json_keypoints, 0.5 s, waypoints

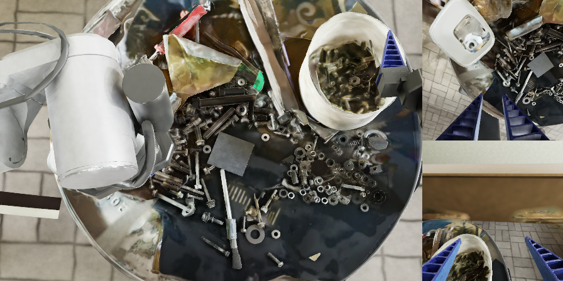R 536 -221 197, 94 15 -29, 15 -99 0, 103. L 326 146 139, 4 0 -100, 53 -85 2, 32. Camera 186 36 879, 26 2 -97, 9 -100 0
{"right": {"points": [422.3, -238.9, 232.4, 526.2, -160.4, 197.0, 545.2, -282.3, 197.4]}, "left": {"points": [321.9, 146.2, 259.3, 340.2, 123.8, 139.9, 312.2, 168.1, 138.8]}}

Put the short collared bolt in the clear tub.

{"left": {"points": [322.5, 139.3, 257.2, 337.5, 117.5, 137.3, 308.4, 161.0, 137.2]}}
